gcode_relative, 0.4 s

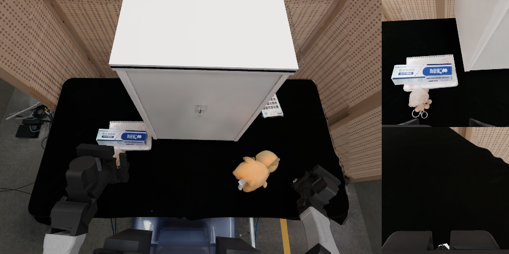R 360 -492 26, 62 -37 -69, -56 -83 -7, 0. L 337 245 236, 74 -1 -67, -1 -100 1, 73. Camera 233 -13 920, 36 2 -93, 8 -100 1

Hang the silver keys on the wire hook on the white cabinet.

T1 G91 G1 X1.0 Y26.1 Z72.0 A9.5 B-3.6 C1.8 S0.0
